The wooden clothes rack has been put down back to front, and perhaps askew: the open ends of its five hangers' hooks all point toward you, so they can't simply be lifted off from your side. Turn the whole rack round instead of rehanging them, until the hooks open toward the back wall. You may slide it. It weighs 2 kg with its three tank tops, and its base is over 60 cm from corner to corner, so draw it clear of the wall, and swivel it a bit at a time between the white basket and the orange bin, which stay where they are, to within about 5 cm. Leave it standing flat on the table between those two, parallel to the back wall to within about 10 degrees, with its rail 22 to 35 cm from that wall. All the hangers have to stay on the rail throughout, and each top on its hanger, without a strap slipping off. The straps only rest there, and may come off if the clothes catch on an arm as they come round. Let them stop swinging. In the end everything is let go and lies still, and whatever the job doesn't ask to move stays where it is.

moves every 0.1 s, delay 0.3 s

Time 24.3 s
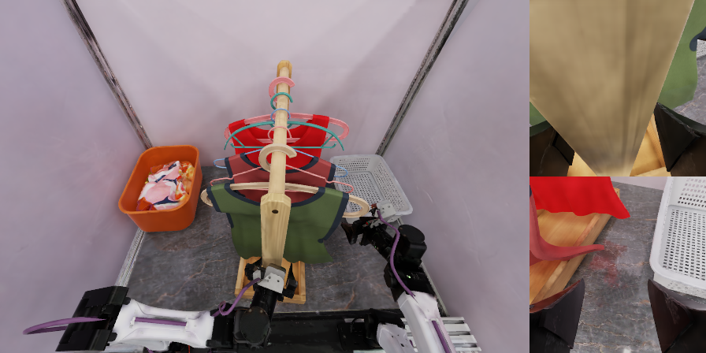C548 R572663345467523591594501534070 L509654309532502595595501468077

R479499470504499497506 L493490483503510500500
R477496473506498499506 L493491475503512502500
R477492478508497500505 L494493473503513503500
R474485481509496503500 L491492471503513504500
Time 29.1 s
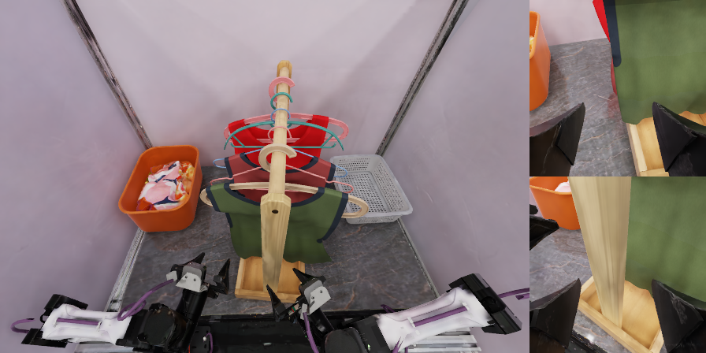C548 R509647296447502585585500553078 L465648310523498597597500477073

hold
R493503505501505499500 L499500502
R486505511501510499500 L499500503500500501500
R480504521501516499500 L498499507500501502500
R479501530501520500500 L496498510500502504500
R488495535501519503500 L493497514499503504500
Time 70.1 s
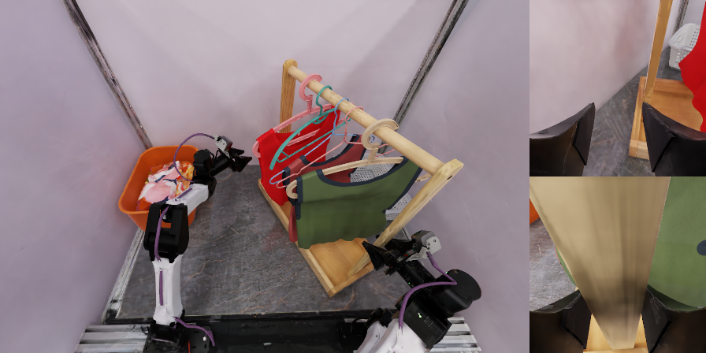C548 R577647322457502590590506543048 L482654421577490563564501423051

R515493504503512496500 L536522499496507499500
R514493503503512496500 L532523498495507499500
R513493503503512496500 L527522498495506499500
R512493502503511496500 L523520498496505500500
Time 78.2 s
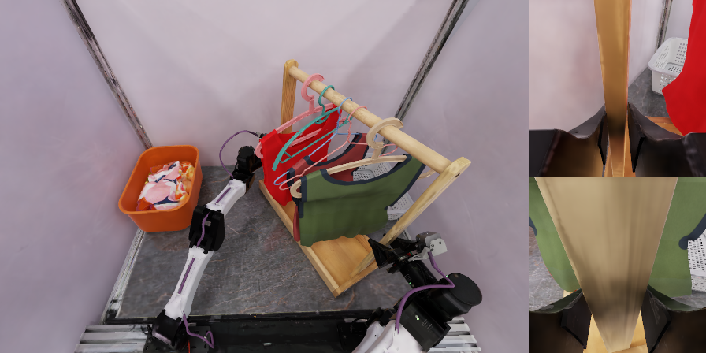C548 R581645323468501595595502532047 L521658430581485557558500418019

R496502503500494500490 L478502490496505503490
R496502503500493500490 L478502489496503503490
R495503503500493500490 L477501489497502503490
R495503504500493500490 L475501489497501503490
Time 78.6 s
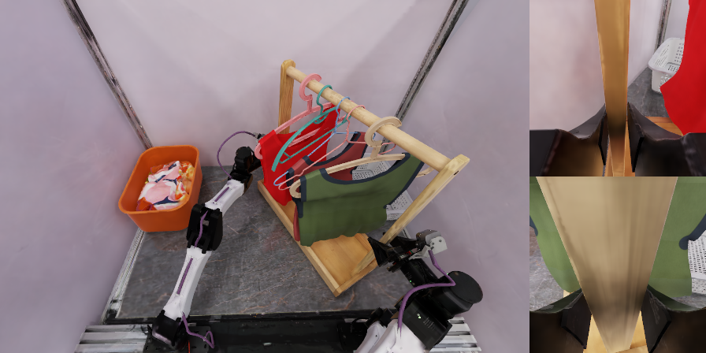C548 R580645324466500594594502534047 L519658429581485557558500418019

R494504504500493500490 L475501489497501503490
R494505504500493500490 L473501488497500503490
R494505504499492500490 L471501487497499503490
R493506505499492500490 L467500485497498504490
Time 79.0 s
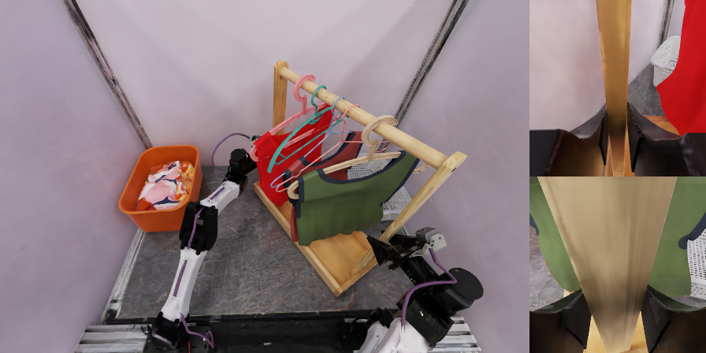C548 R580644325462500592592502538047 L513658427579485559560499420018

R492507506499491500490 L465500484498497503490
R490507507499490500490 L459500482497495504490
R489506508499489500490 L456499480497494505490
R491506506499491500490 L465499484497496505490
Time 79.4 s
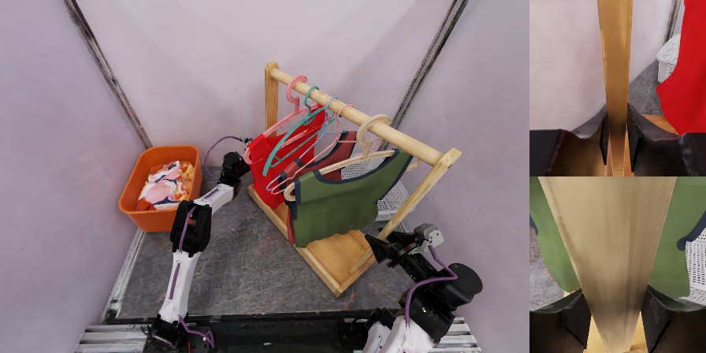C548 R578644326456500590590502544047 L505658424576485563564498423017

R490506506499491499490 L465499483496496505490
R489506506499491499490 L463498481496495505490
R488505507499490499490 L459498479496494505490
R487504509500489499490 L456498478495494505490
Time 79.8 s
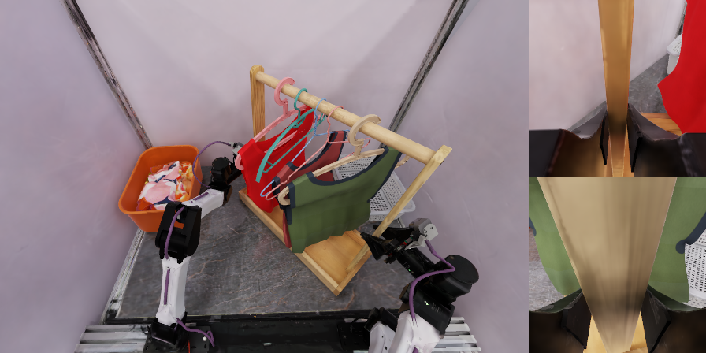C548 R575644328448500585585502552047 L494659419571487569570499428017

R487503509500490500490 L457497477495493505490
R487502509500490500490 L459496478495494504490
R485501510500490500508 L457496476494493504490
R485501511500490500500 L457496475494492504490
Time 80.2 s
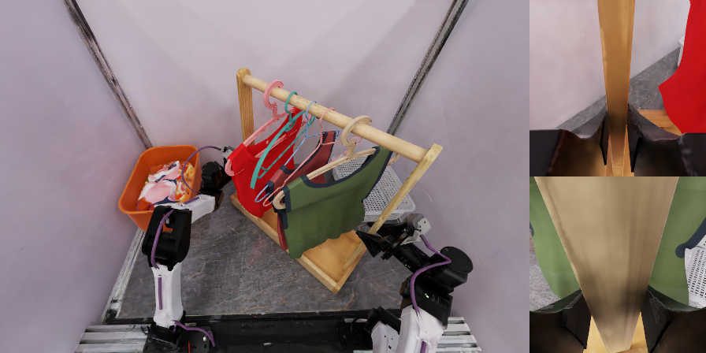C548 R572645331440500580580502560047 L483659414565490575576499434017

R486501511500490499500 L458495476495492503490
R488507514498490500500 L456495475494491503490
R489512517497490500500 L453495476494490503490
R490515519496491500500 L453494477494489503490
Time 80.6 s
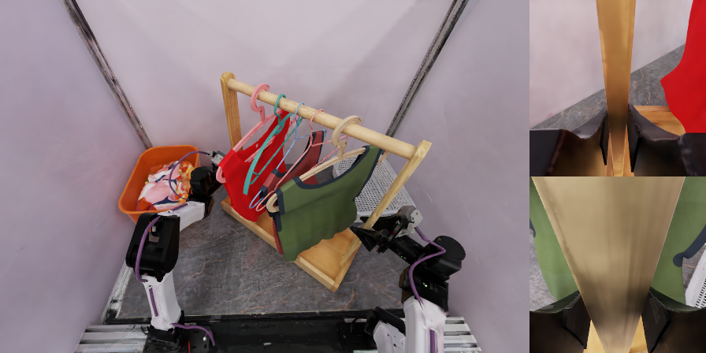C548 R567643334432499573573501568047 L472659408559494581581500441017

R492518525496491500500 L449494476494486503490
R494521530495492500500 L447494476494484503490
R497523528494494500500 L451494480494485502490
R499524535494495500500 L452494481494483502490
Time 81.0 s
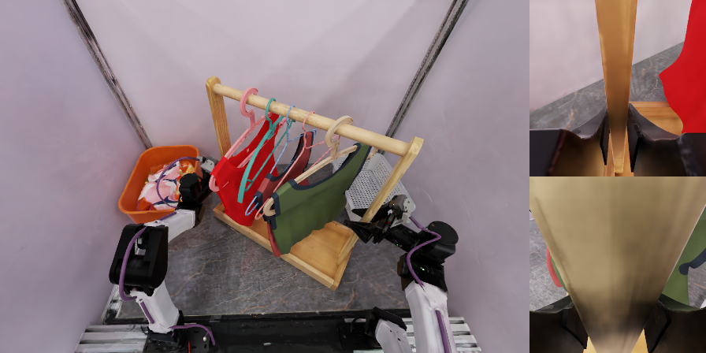C548 R562640338421498562562498579047 L463660400552499585585500448017

R502526541493496500500 L452493482494482501490
R504527537493499500500 L457493484495483501490
R506527541493500500500 L460493485496483500490
R508529542492502500500 L464493487497483500490
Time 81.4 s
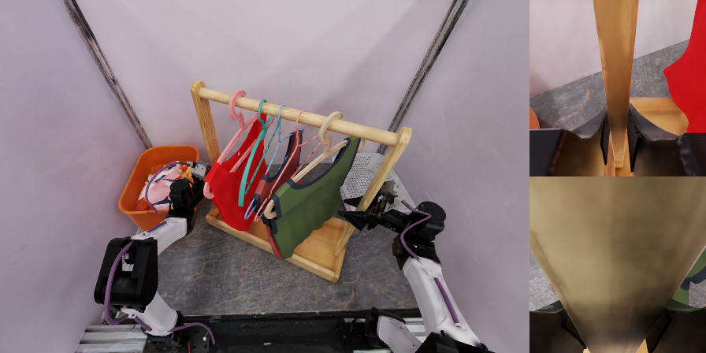C548 R559639346413498550550497587047 L453660394542503591591500458016

R509529545492502500500 L466492488498483500490
R511529550492503500500 L469492490498483499490
R513529551493504500500 L473492492499483499490
R514530550493505500500 L476492493499484499490
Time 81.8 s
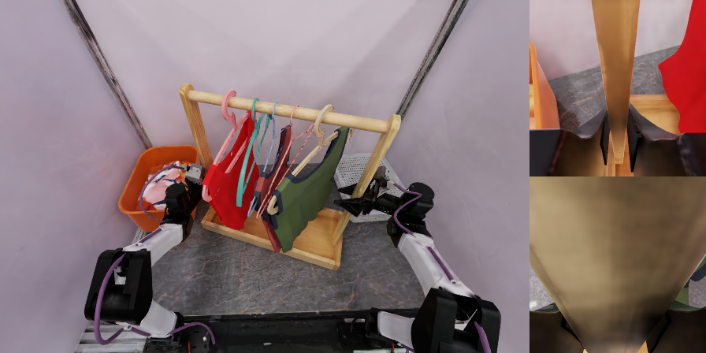C548 R557639357409498541541497591047 L447660391530506595595500470017

R515530552492506500500 L479492494499484499490
R516530553492507500500 L481492495499484499490
R516531550492508500500 L483492496500485499490
R516531550492508500500 L484492497500485499490
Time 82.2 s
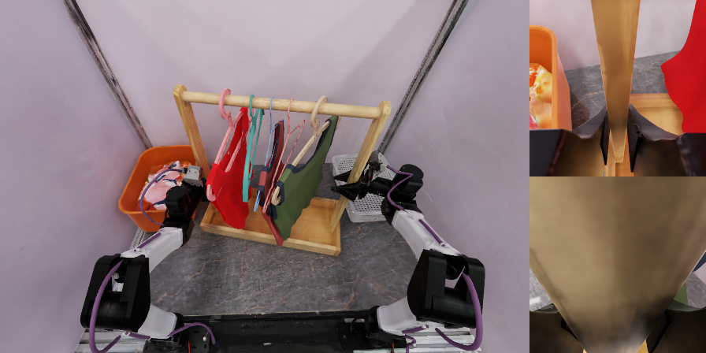C548 R557639370406498535535497594047 L443660389518507598598500481017

R516532551492508499500 L486492498500486499490
R515533549491509499500 L486492499500486499490
R514533545491509499500 L486492500500487499490
R513534533491510500500 L487491500500490500490
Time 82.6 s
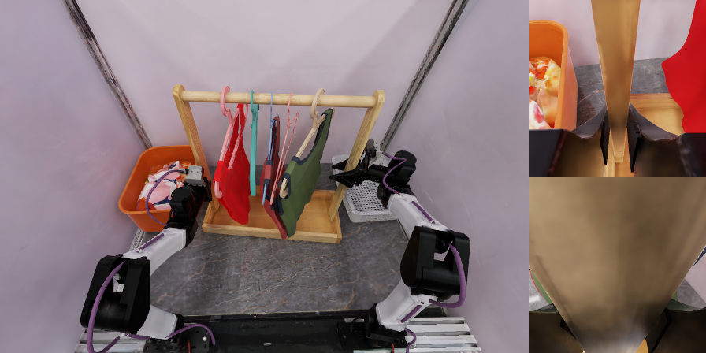C548 R558638383405497531532497595048 L443660389508507599600500492016

R513534527491510500500 L487491501500492500490
R512535520491510500500 L487491502500494500490
R512534517491510500500 L486491502500494500490
R512535515491510500531 L486491502500495500536
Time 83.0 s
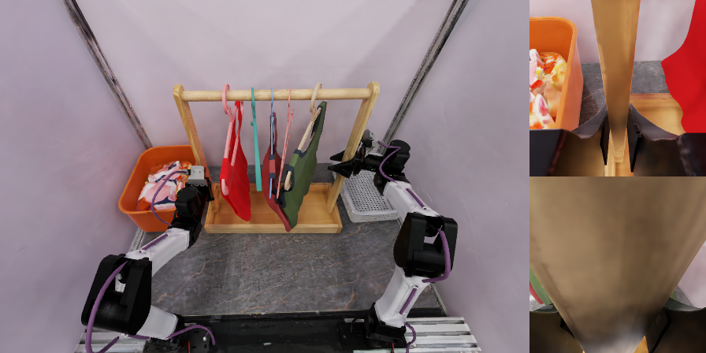C548 R559638393405497530530496595048 L443660389500507600600500500017

R513534514491510500531 L487491501500495500536
R513536512489510500524 L489490500501496499530
R511539507485507502500 L500481501505500497500
R520541501482512502500 L504478498507502497500
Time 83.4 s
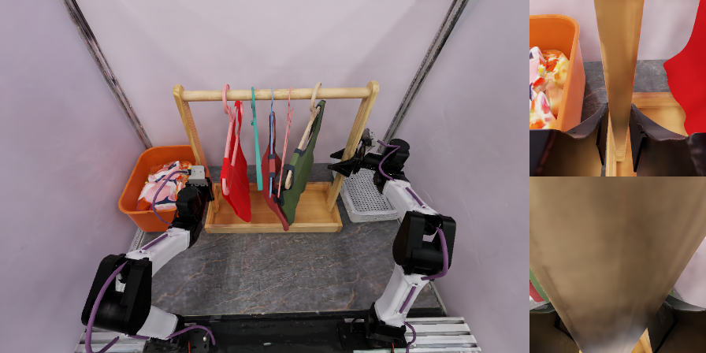C548 R559637395405497531532492595065 L441662389497510599600502503035

R528541495481516503500 L504478494507502497500
R539542486480522503500 L505477484507502497500
R546540475480526504500 L505476475507502497500
R538535478482522503500 L505477476507502497500
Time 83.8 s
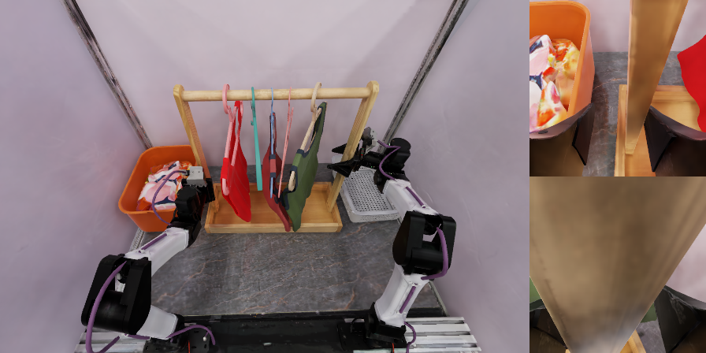C548 R560637397407496535536487593077 L439664388493514599600503506052

R534533473484521503500 L506479471507502497500
R531537470484521504500 L506482468507502497500
R526547473481518505500 L507485471506502497500
R526544469482518506500 L511483468507504497500
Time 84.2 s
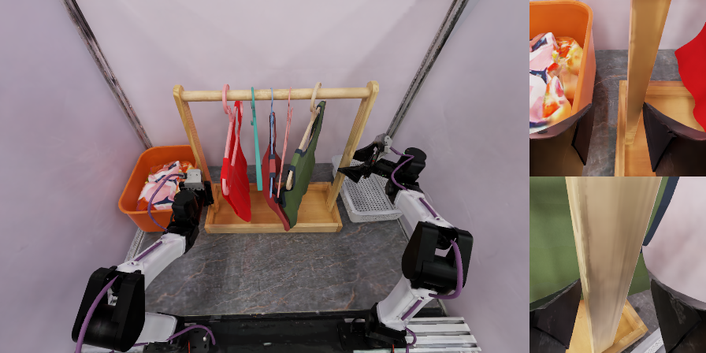C548 R571636392415497552552489585077 L438661383493513599600503507052

R523542468483517506500 L515484469506505497500
R519547469481515507500 L515490471505506497500
R517545471482515507500 L514490475505506497500
R514545475482514508500 L513491480505505497500
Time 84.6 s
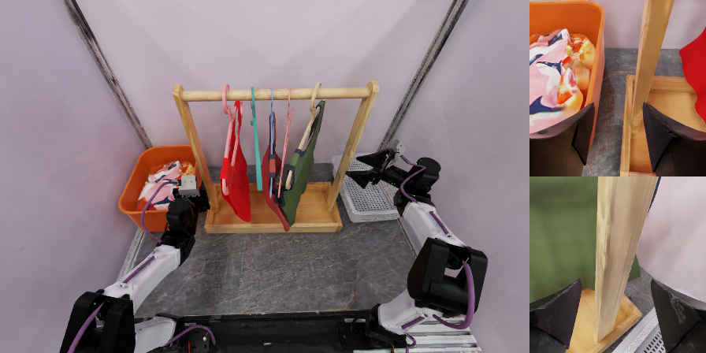C548 R577635384422496563563487577077 L436659374489511599599503511052

R513550476481513509500 L514494482503506497500
R513550479480512509500 L515494484503506497500
R512550485481510509500 L513492488504506497500
R511550487480509509500 L514494491504506497500
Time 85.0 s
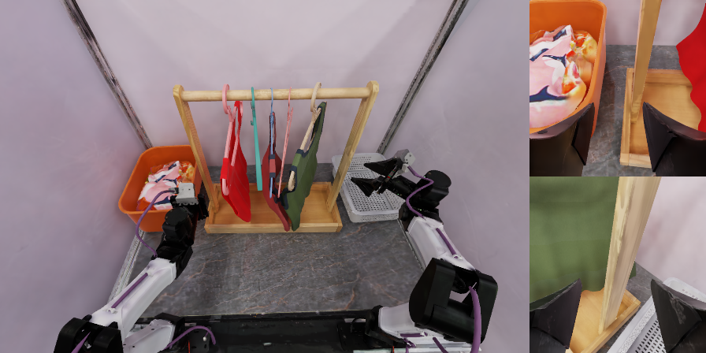C548 R579634376428494569569486571077 L437658367489511599599503511052

R510553488480509509500 L514495493504506497500
R511553487480510509500 L514495493504506497500
R510552486480510509500 L514494493505506497500
R511551486480510509500 L514492493505506496500
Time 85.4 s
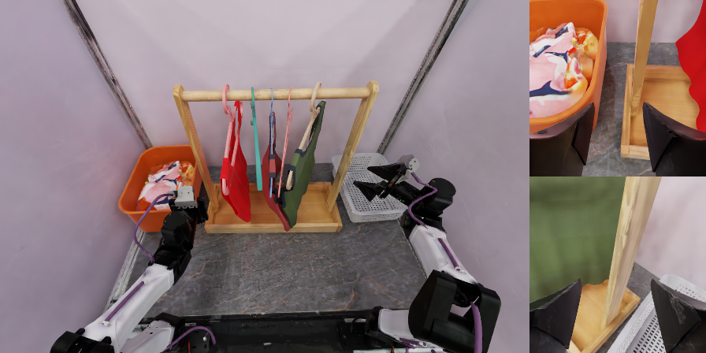C548 R580633372431493572572485567077 L437657364489511599599504511052

R511551488480509509500 L514492494505506496500
R511554491480508510500 L514492495505507496500
R510555494479507510500 L514492496505507496500
R509556496479507510500 L514493497505507496500
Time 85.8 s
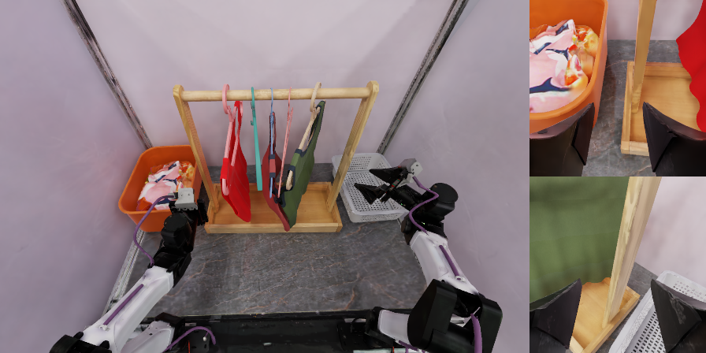C548 R581633369434492575575485565077 L437658362488511599599504511052

R509554496479507509500 L515493498505507496500
R509554496479506509500 L515493498505507496500
R508551496480505509500 L513492499505506496500
R505543496482504508500 L511489500505505497500
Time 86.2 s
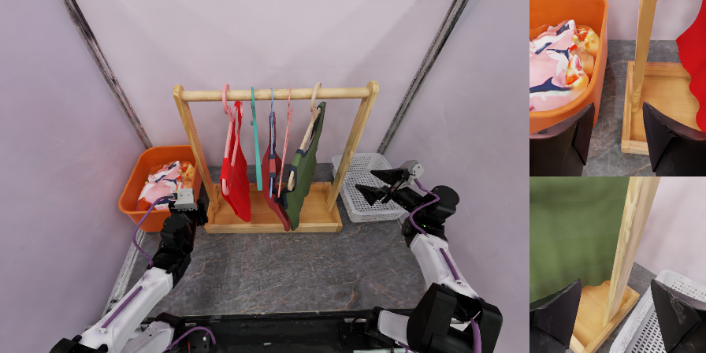C548 R581633369435492576576485564077 L437658361488511599599504511052

R501534496486502506500 L507490501505503497500
R499524497489500505500 L505493501503502497500
R498516497492499503500 L502497501
R498510498494499502500
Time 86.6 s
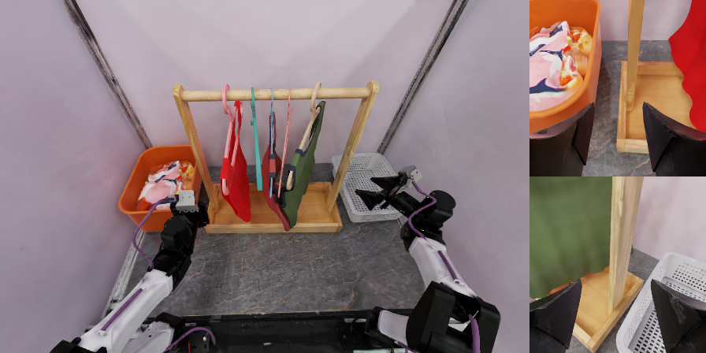C548 R583641368439496579580495560077 L439657361492510599600503507052

R498507498496499502500
R498504499497499501500
hold
hold
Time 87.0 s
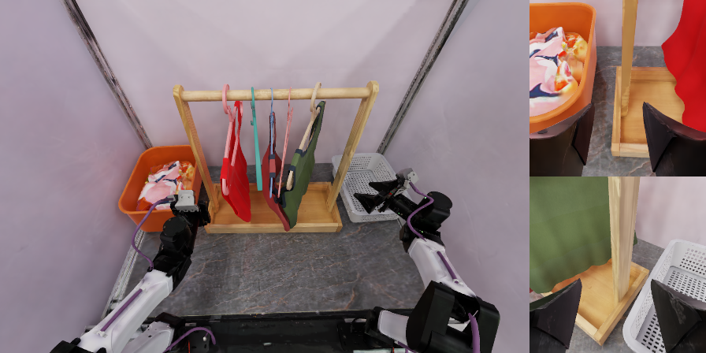C548 R583646368440500580580501560077 L441656361495507600600500505052

R499497500
R500496501
R500496501
R500496501
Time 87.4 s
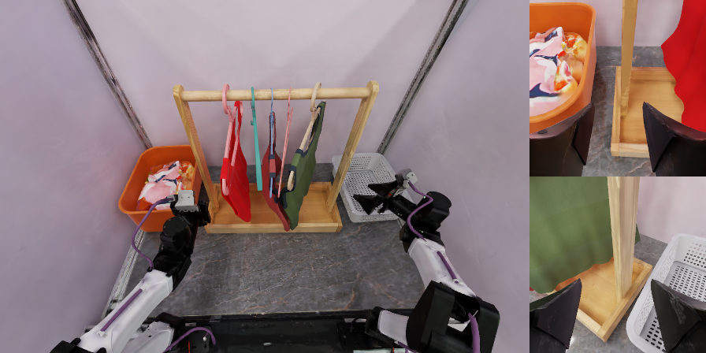C548 R583647367440502580580504560077 L441656361495507600600500505052

R500496501
R500496501
R500496501
R500496501
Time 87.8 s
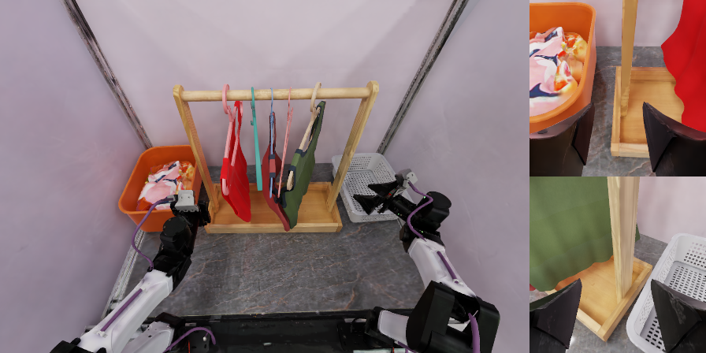C548 R583647367440502580580504560077 L441656361495507600600500505052

R500496501
R500496501
R500497500
hold
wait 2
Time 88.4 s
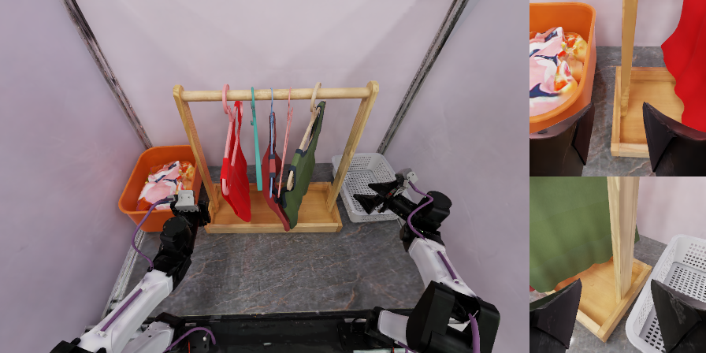C548 R583647367440502580580503560077 L441656361495507600600500505052

hold
hold
hold
hold
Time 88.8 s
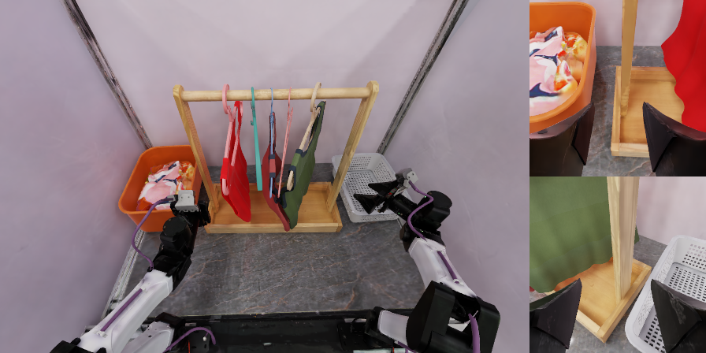C548 R583646367440502580580503560077 L441656361495507600600500505052

hold
hold
hold
hold
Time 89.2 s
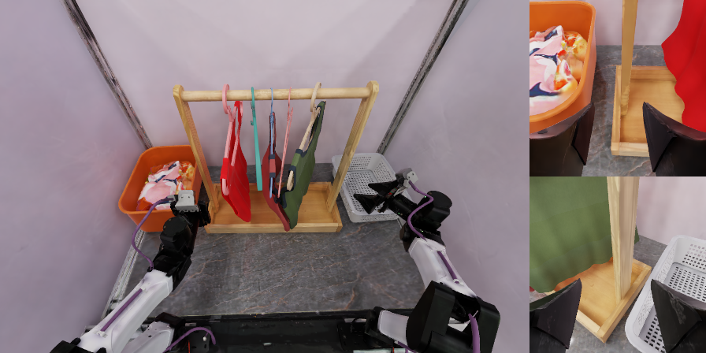C548 R583646367440502580580503560077 L441656361495508600600500505052

hold
hold
hold
hold
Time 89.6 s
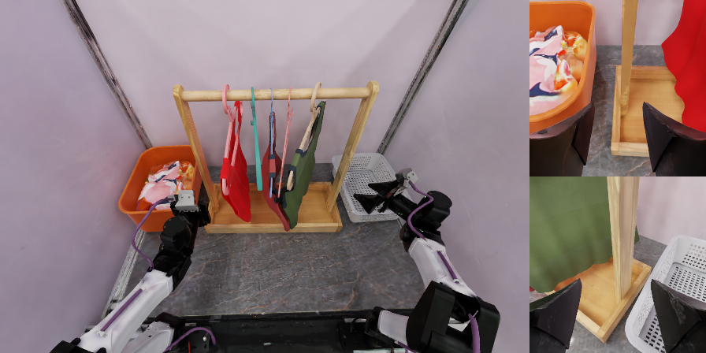C548 R583646367440502580580503560077 L441656361495508600600500505052

hold
hold
hold
hold
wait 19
done
